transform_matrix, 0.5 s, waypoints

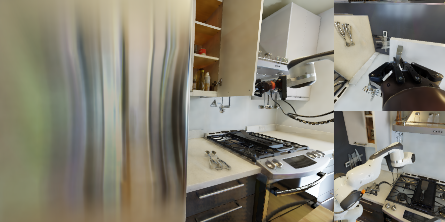R 467 -113 537, 39 88 -27, 0 29 96, 17. Camera -61 706 444, 94 -34 -9, -33 -94 2
matrix: -0.920 0.000 0.391 0.467 0.375 0.289 0.881 -0.113 -0.113 0.957 -0.266 0.537; gripper: 0.017

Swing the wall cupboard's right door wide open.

matrix: -0.937 -0.013 0.348 0.471 0.323 0.340 0.883 -0.120 -0.130 0.940 -0.314 0.537; gripper: 0.000
